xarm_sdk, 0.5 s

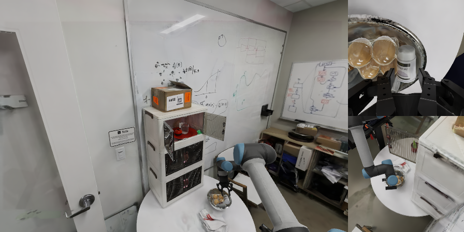R 613 -212 109, -46 18 -87, -62 -76 17, 42. Camera 33 616 1107, 83 -47 -31, -50 -87 -1
arm.set_servo_cartesian([612.7, -212.0, 108.5, 168.8, 27.5, -44.4])
arm.set_gripper_position(417)

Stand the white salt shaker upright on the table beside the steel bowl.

arm.set_servo_cartesian([607.5, -209.1, 98.5, 168.8, 27.6, -44.5])
arm.set_gripper_position(421)
